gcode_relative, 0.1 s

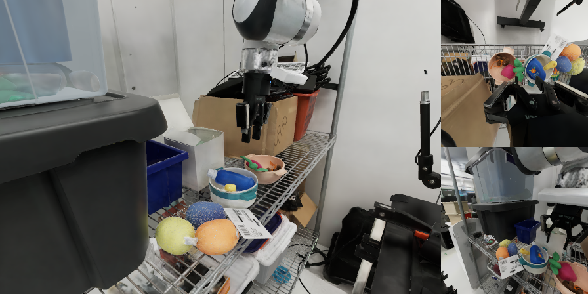R 667 -117 149, -1 13 -99, -9 99 13, 52. Camera 341 352 348, 64 -68 -37, -73 -68 -2

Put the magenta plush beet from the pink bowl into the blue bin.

G91 G1 X1.5 Y-1.0 Z-2.5 A0.0 B0.0 C0.0 S51.5
